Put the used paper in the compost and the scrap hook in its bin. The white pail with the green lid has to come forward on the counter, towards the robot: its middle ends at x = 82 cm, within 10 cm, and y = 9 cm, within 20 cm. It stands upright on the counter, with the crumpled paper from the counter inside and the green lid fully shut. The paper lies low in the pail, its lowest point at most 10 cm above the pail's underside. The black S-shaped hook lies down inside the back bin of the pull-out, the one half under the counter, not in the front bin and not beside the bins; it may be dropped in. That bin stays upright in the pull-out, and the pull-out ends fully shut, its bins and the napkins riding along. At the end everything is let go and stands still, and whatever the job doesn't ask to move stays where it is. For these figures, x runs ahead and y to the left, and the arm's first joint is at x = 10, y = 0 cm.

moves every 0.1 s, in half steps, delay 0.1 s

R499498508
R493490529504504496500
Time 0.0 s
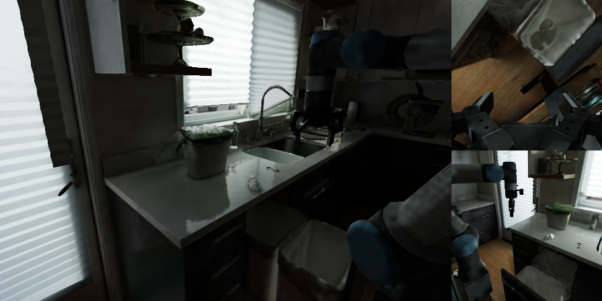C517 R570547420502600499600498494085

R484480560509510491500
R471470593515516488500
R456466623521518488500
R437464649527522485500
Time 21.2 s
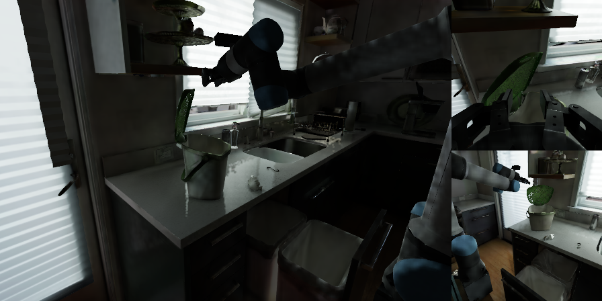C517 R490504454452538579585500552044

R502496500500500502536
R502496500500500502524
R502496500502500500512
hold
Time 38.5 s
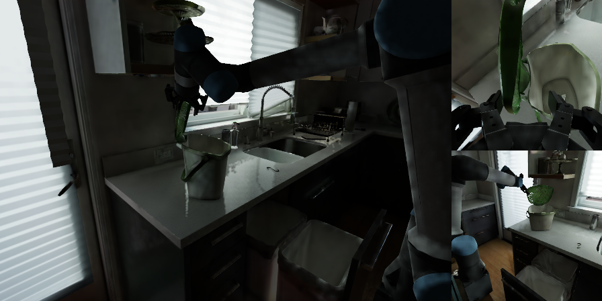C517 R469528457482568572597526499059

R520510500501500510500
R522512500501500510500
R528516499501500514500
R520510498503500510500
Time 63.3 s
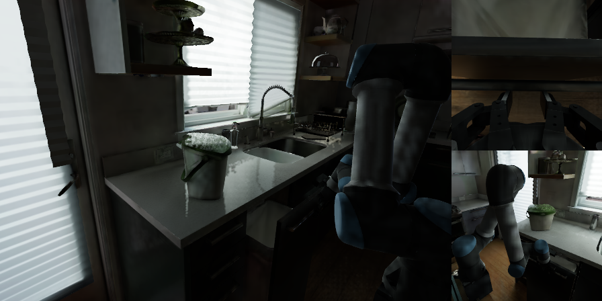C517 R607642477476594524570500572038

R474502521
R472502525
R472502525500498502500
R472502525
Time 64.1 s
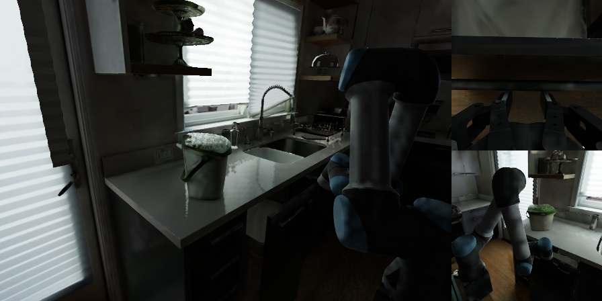C517 R599642485473593526570500572038

R474502521502500502500
R470504525
R472504525
R472502525
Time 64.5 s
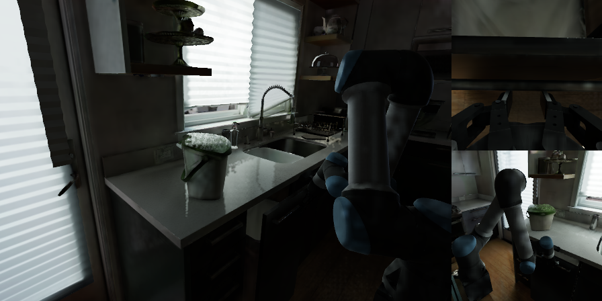C517 R595642489473592527570500572038

R472502523502500502500
R472502523
R474502521
R474502521500500502500
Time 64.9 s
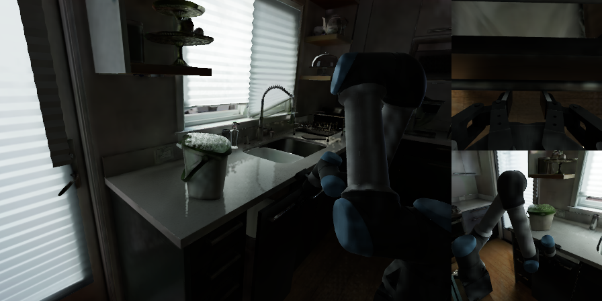C517 R591642493472592528570499571038

R474502523
R472502525502498504500
R472502525
R472502523
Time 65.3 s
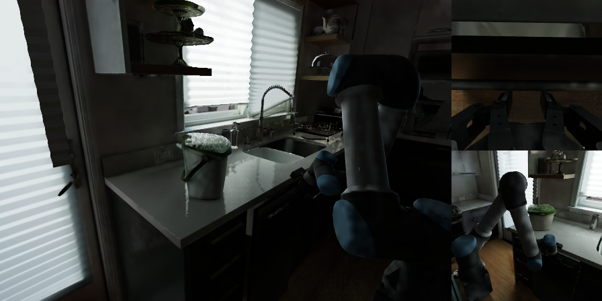C517 R587642497471591528570500572038

R470502525
R470502525502500502500
R474502521
R480502516
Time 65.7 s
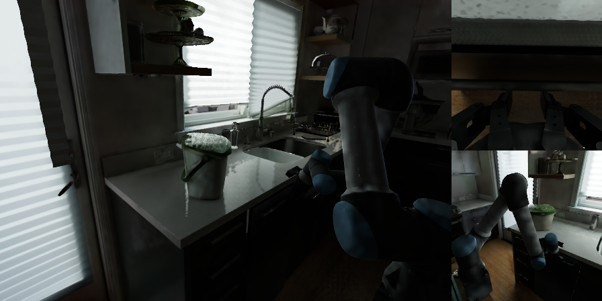C517 R583642501470591529570500572038

R481502514
R483502512
R487502509
R491502507
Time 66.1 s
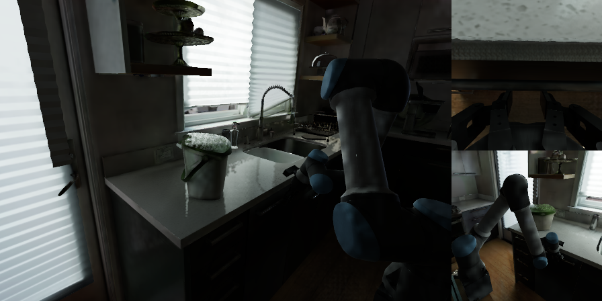C517 R580642503470591530570500572038

R490504505
R490504505
R491502507
R490502505
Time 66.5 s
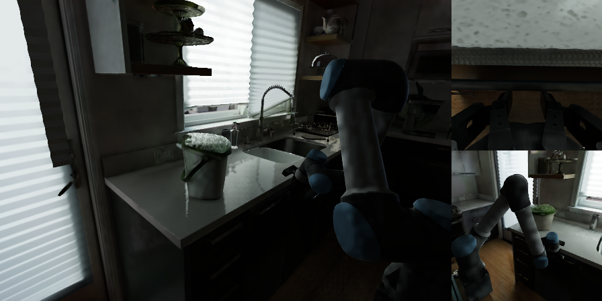C517 R580643504470591529570500572038

R494502503
R500500500
R500500500
R505500493
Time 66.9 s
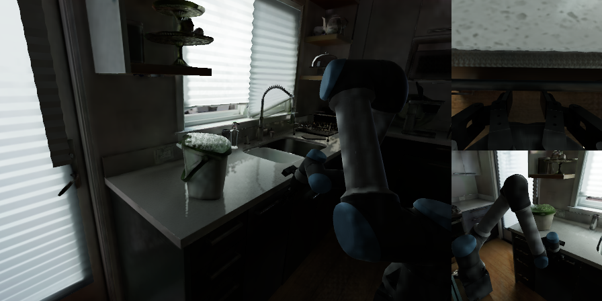C517 R580643504470591529570500572038

hold
hold
hold
hold
R507494493500500500540
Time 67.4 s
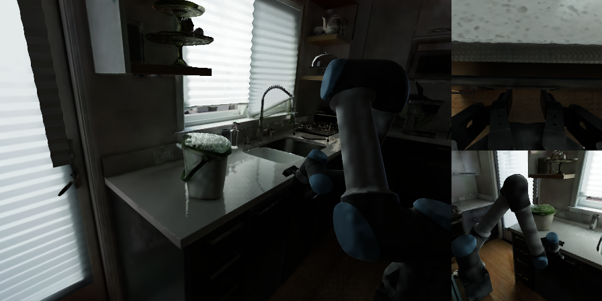C517 R580643503470591529570500572038

R515492486500500500540
R527468473500500500540
R537450464500500500534
R542434460500500500522
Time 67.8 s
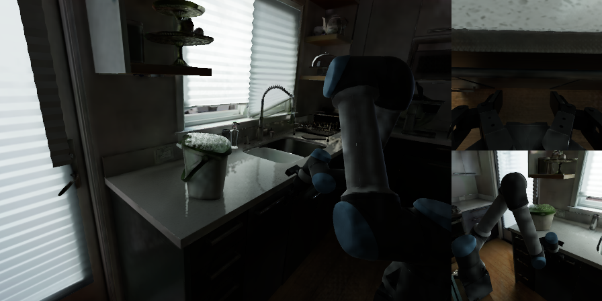C517 R584638499470591529570500572074

R544436459500500500511
R542434460
R544434457
R527458473
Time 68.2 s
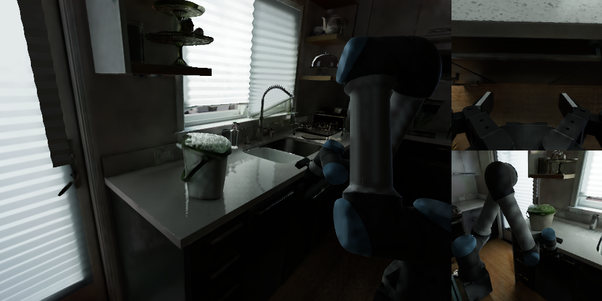C517 R591627493470591530569500572085

R513484487
hold
hold
hold
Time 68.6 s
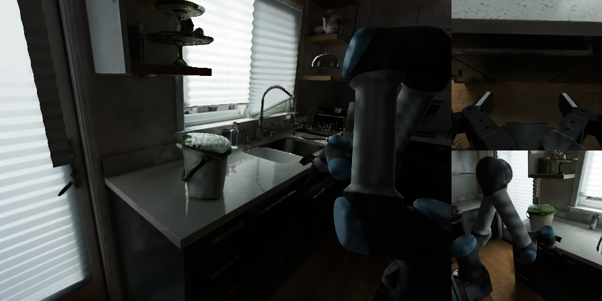C517 R594623490470591530570499572085

hold
hold
hold
hold
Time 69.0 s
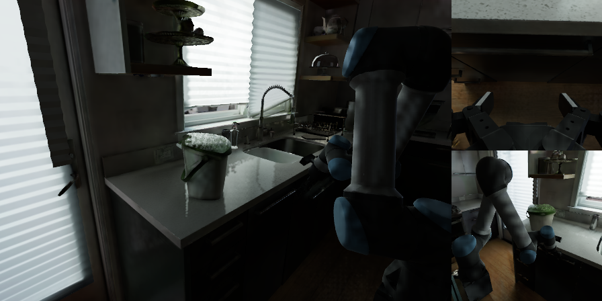C517 R594623490470591530570500572085

hold
hold
hold
hold
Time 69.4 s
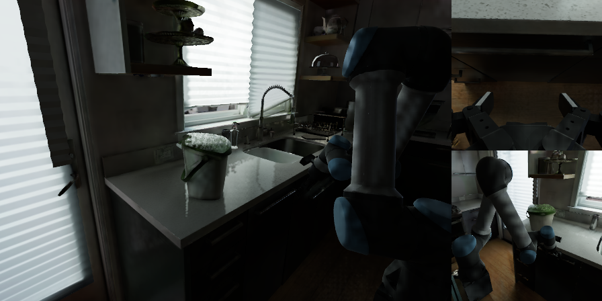C517 R594624490470591530570500572085

hold
hold
hold
hold
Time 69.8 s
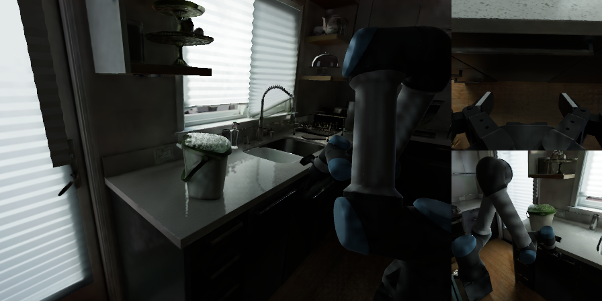C517 R594624490470591529570500572085

done
